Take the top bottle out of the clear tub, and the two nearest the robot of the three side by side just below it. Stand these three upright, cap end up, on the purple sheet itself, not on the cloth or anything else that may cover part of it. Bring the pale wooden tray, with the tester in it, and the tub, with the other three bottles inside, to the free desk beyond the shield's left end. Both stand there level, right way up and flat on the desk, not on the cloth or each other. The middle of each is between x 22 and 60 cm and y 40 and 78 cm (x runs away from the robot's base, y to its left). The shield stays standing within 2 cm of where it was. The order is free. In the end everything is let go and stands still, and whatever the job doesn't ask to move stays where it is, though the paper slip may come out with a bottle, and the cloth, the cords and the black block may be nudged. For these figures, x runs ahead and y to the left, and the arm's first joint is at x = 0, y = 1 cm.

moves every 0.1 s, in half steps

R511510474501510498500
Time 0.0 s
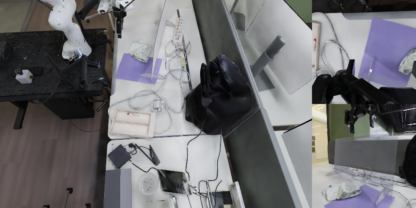C563 R448690470487598482497518598088e341601508

R520520447503520495500
R524524437503524495500
R530528423503528495460
R538528418504532493460
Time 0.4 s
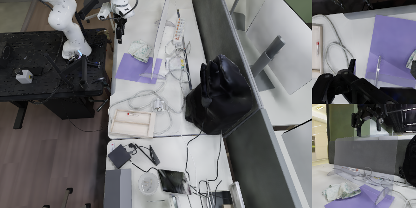C563 R449694462488598484507517598080e345600507

R544528412504534493460
R538522429504528493460
R539524428504530493466
R541524424504532493476
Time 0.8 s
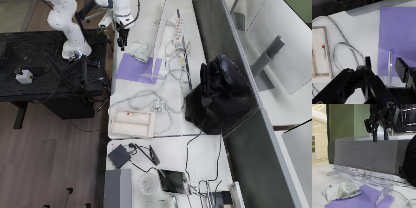C563 R453699451490599487521514597038e353599505

R544526416504536493487
R538522429506528494500
R540524426506530494500
R543528421504532493500
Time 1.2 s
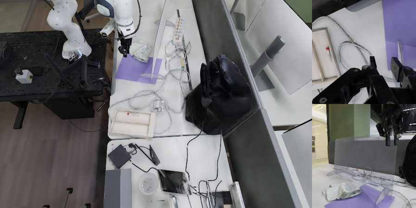C563 R458703441491599491535511593030e362600502

R546530413504534493500
R537524427503528495500
R540530426503530495500
R544532424504532493500
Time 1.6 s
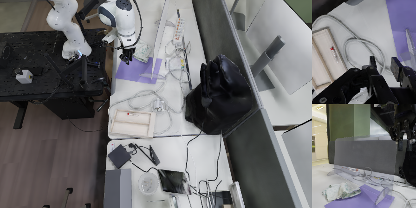C563 R462707431494600494548508587030e371601498

R548538417504536493500
R541532429503528495500
R543538428503528495500
R548542428504532493500
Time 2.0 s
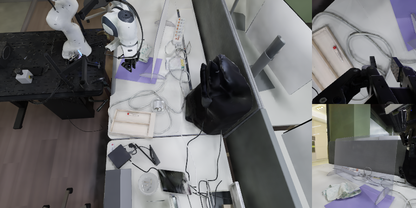C563 R466713422496600497561505579030e381604494

R551546423504536493500
R541538436503528495500
R544544435503528495500
R548548436503530495500
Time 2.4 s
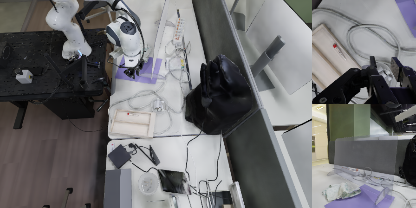C563 R471719414499600500571501570030e390609490

R554554430502534492500
R545544441501528494500
R547552442503528495500
R550556444504530493500
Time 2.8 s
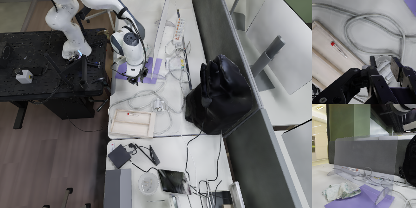C563 R477727406502600501580498560030e398615485

R556562438505534491500
R548554447504528493500
R550558448503528495500
R554560449504530493500
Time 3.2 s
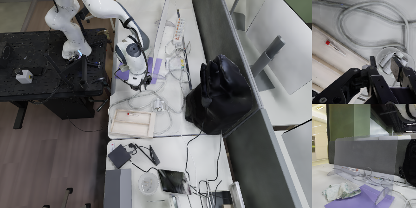C563 R482735400505600502588495548030e405622481

R558560451502530492500
R552558452502528492500
R546550458504524493500
R541542464504522493500
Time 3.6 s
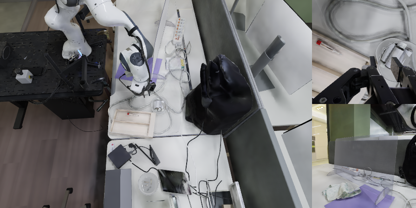C563 R487743395507600502593492536030e410629476

R536532468504518493500
R533524473503516495500
R528520477503512495500
R526518481503512495500
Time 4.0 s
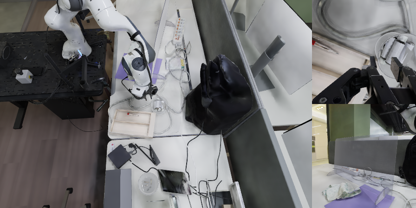C563 R490747392509600503595491530030e413633474

R525516482503510495500
R523516481503510495500
R522516483503510495500
R520512486502508497500
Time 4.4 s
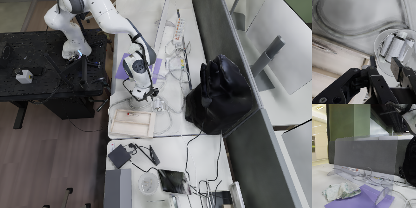C563 R491749390510599503596490527030e414635473

R516510489502506497500
R514506492502506497500
R513502494502504497500
R511502493
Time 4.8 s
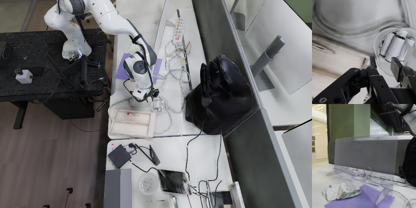C563 R492750390510599503596490526030e414637472

R511502493
R509502494
R505502496
hold
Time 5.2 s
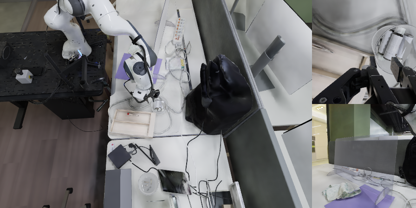C563 R493750389511599503596488525030e414637471

hold
hold
hold
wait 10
R497524505500512500500
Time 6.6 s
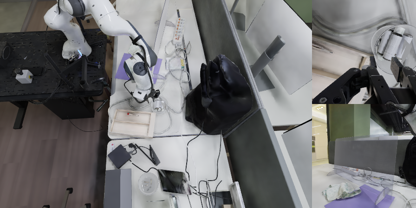C563 R493750389512599503596488524030e415638471

R496550507500522500500
R496550507500520500500
R498558503497516501500
R502556501496512500500
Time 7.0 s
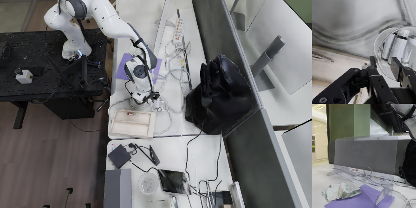C563 R493756390511599505598489516030e416640470

R504544498494510499500
R504542498494506499500
R504538498495504497500
R505534496495502497500
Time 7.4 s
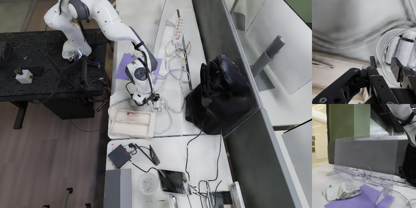C563 R493762391511599504599489513030e417643470

R505528496495502497500
R503524495495502497500
R503524495
R504524493
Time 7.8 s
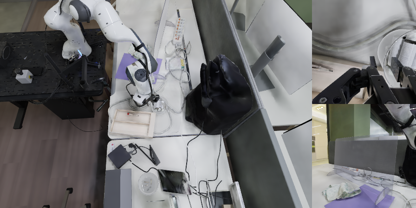C563 R492765391511599504599489512030e418644470

R504526493
R504524493
R504518493
R505512491
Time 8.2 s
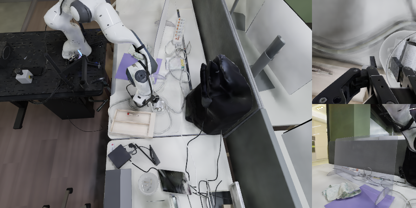C563 R492768391510599504599489512030e419645469

R505508491
R507506492
R507506492
R507506492
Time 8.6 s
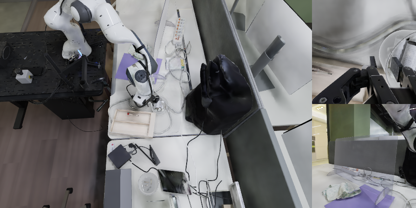C563 R493768391511599503599489512030e419646469

R504506493
R500504496
hold
hold
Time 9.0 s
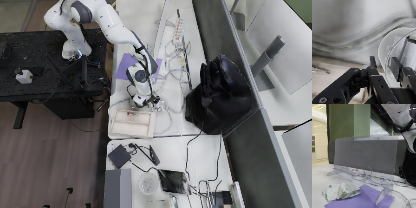C563 R493769390512599501599488512030e419646469

hold
hold
hold
hold
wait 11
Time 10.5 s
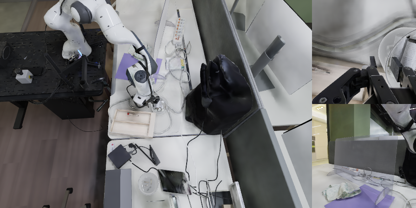C563 R493769390512599502599488512030e419646469

R499498502500500500470
R499498502500500500470
R499498502500500500473
R499500502500500500484
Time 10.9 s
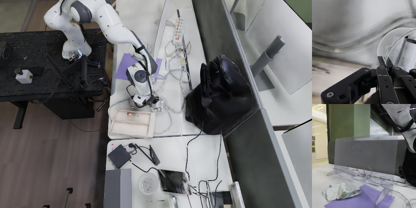C563 R493769390512599502598488512006e419646469

R499500502500500500494
R500500500500500500495
R500500500500500500495
R500500500500500500495
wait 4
R497472501
R496444500
R487418506500498500495
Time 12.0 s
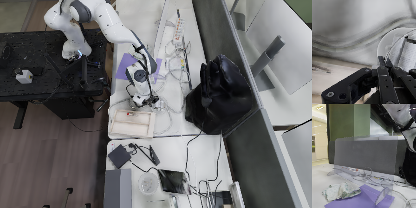C563 R493767390513599502598487512005e418644470

R478398513
R455404529501492503495
R434418547500488504495
R421432557500486507495
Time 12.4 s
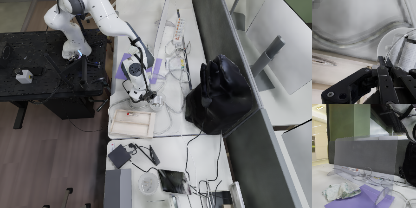C563 R489755393514599503598485515005e413634473

R414446565499486506495
R411454566497486505495
R412458564495486504495
R429464548495490504495
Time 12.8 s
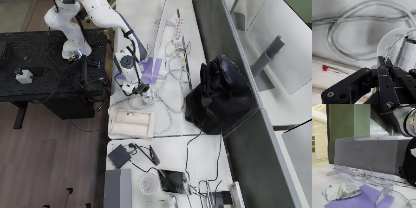C563 R477751403513599505597487521005e406624478

R433462548493490503495
R435462549495488501495
R432460555495486501495
R444462543495488501495
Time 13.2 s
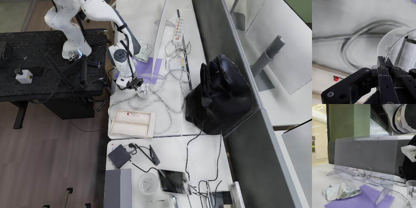C563 R468749412512599506595487527005e399616483

R448462548495488501495
R451462554493488500495
R450462563494488499495
R460464551494490499495
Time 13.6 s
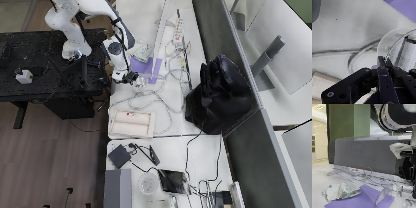C563 R460747422511599507594488533005e392610488

R464464555494490499495
R469466559494488499495
R471466567494486499495
R480468553494490499495
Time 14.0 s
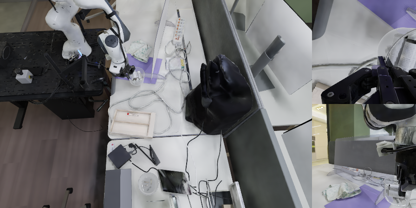C563 R455746433510599507591488539005e384606492

R488470558495492497495
R495472562495492497495
R498472573495492497495
R503474558495496497495
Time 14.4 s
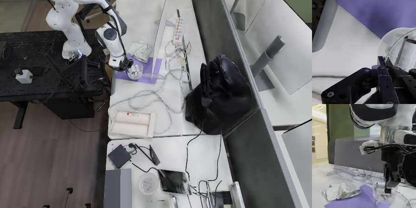C563 R452745445509599508588488546005e378603496

R506474560495496497495
R508474563495496497495
R510474572495494497495
R512474557495496497495
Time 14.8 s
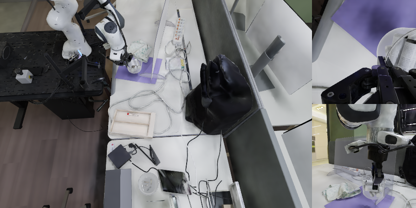C563 R451745457509599508585488551005e373602499

R513474559495496497495
R514476562495496497495
R513476571495496497495
R514476558496498495495
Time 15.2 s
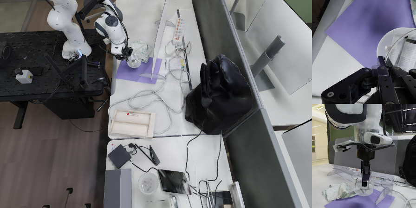C563 R450745469508599509582489556005e369600502

R515476560496496495495
R516476563496496495495
R517476573496494495495
R519476561496498495495
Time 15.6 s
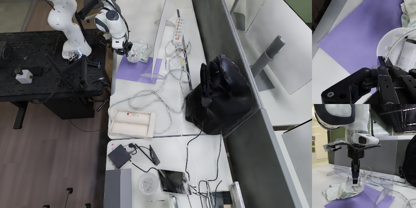C563 R449745481507599509579489560005e365600504

R520476564496496495495
R520478568496496495495
R519478577496494495495
R521478562496498495495
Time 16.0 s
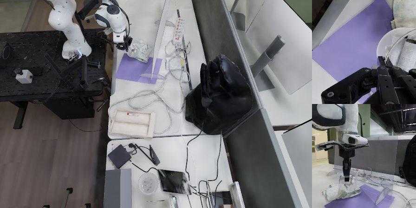C563 R448745493507599509576489565005e363599507

R521478566499498495495
R523478570499496495495
R523478582499496495495
R524478568499498495495
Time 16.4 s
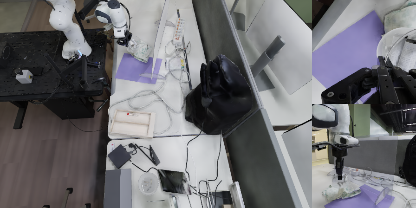C563 R447745504506599508572490569005e361599509

R524478576499498495495
R525478578501498494495
R525478590501496494495
R526478577501498494495
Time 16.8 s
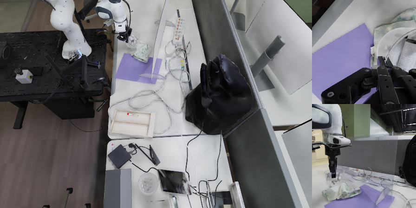C563 R446745515506600508567490573005e360599510

R526478581501498494495
R525480586503498495495
R525480597503498495495
R527480582503500495495
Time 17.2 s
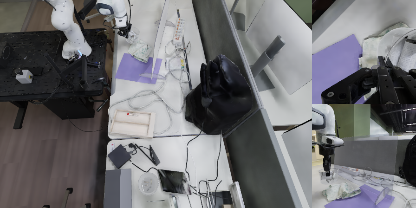C563 R445745526505600508563491577005e360599512

R529480588503500495495
R530482593503498495495
R533482604505496496495
R534482591
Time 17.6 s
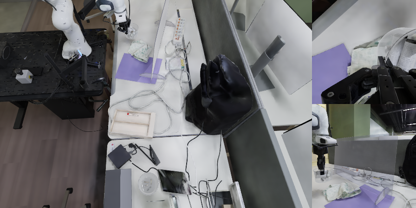C563 R444745537506600508559490580005e359599514

R537484597504498498495
R537486602504498498495
R537488613505496499495
R538490600
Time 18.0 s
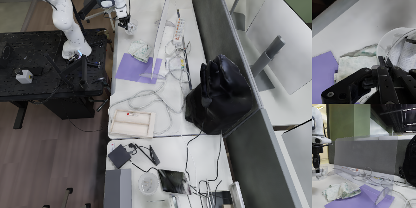C563 R443745549506599508554490583005e361600516

R536492603505498499495
R535494608504498498495
R535494617503496499495
R536492603
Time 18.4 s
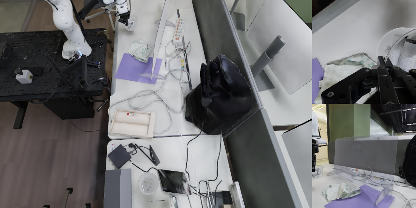C563 R443745561506599509550489586005e364600518

R535494605503496499495
R535496608503496499495
R532498617503494499495
R533498604
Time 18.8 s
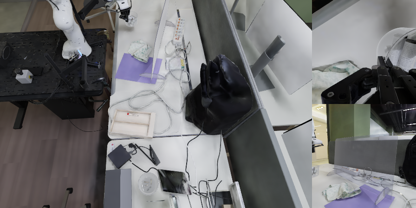C563 R442746572505599509545490588005e369601521

R531498607504496500495
R531500610503496499495
R531500622503494499495
R532500606
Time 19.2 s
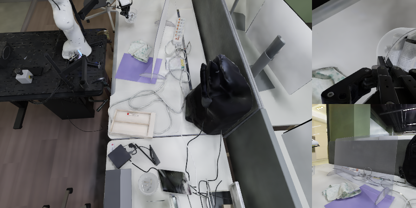C563 R442747584505599510540489591005e374603524

R529510606504498500495
R529518606503498499495
R528526615503496499495
R530520600
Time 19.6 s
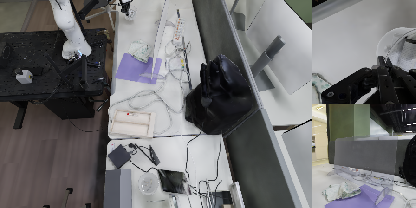C563 R440750596504599510535489593005e381605528

R533534592
R537544578503502499495
R537550569
R536542559
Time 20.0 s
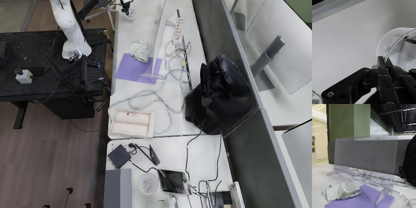C563 R440756603502599511533489594005e388609532

R537540551501506498495
R539534544502506497495
R539530540502506497495
R537526536500506496495
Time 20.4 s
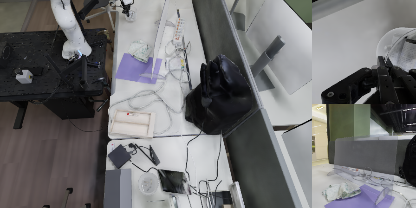C563 R440761606502599511532489594005e392613535

R536522533500508496495
R536520533500508496495
R536518533500508496495
R535518531500506496495
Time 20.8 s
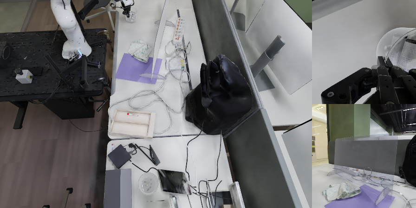C563 R440764607502599511533490594005e394615537

R536516529501506494495
R536510526503506495495
R536506526502508497495
R535502523500508496495
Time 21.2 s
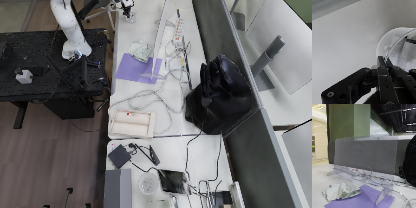C563 R440766608502599511532489594005e396616539

R535500523500508496495
R535500523500506496495
R530502520500506496495
R521502515
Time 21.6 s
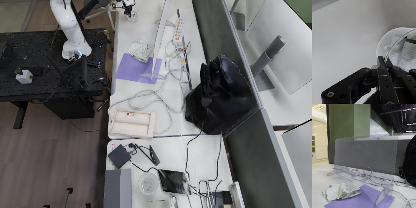C563 R444765610504599512534488593005e396617539

R509504508
hold
hold
R498498496
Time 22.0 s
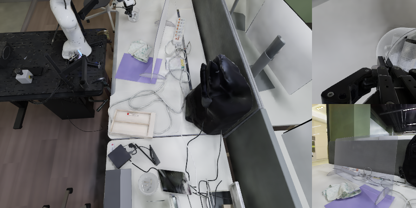C563 R445766612505599511535488593005e397618541

R499496495
R499496495
R499496495
R499496495
R498496496
R498496496
R498496496
R498496496
R498496496
R498496496
R498496496
R498498496
R498498496
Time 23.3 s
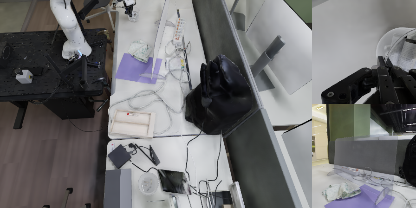C563 R445766611505599511535488593005e397618540

R498500496
R497500498
R498506496
R498512496
